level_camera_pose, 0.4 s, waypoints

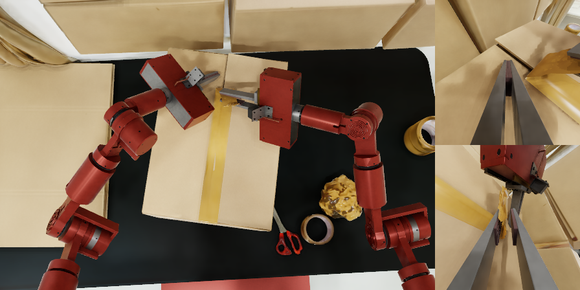R 21 918 301, -85 40 35, -5 -72 69, 13. L -9 958 363, 60 63 49, 62 2 -79, 0. Camera 1221, 0 98 20, 100 0 0
R505729325415540535495428569013 L498739341560563549562502421000

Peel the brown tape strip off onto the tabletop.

R505730325415540534494428570000 L497742340558568546562501421000
